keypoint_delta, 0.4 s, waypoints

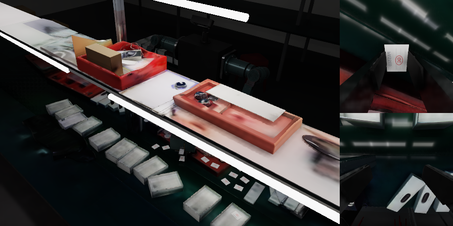R -376 1139 1768, -1 100 -4, -75 2 66, 80. L 78 1271 1370, -1 100 -3, -97 0 22, 31. Camera 1302, 0 56 83, 100 0 0

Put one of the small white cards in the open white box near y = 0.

R500500500 L504480511495498480483498471
